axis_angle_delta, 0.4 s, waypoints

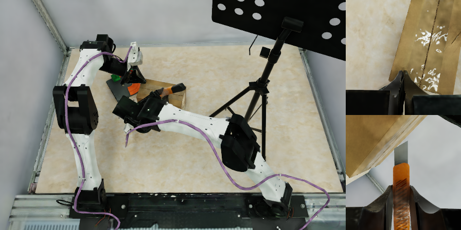R 349 81 187, 81 -9 -57, 51 57 64, 23. L 449 159 138, 2 -88 -48, -100 -1 -3, 0. Camera -158 16 950, 48 3 -87, 0 -100 -3

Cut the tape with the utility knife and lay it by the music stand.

right position: -0.6 0.1 -0.1; rotation: 0.14 0.88 0.46 2.7; gripper: 0.0
left position: -0.4 0.7 -1.2; rotation: 0.79 0.59 0.15 4.3; gripper: 0.0
